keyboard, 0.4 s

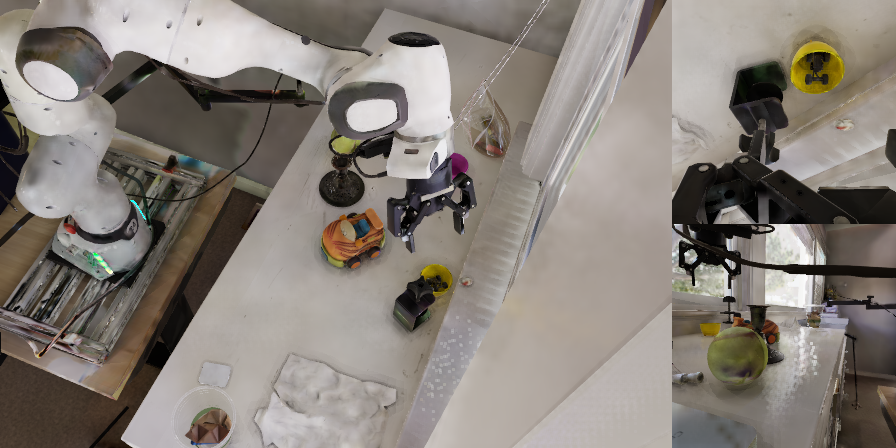R 165 868 510, 17 90 -41, 92 0 40, 87. Camera 1009, 0 85 53, 100 0 0

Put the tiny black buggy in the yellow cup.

> f1
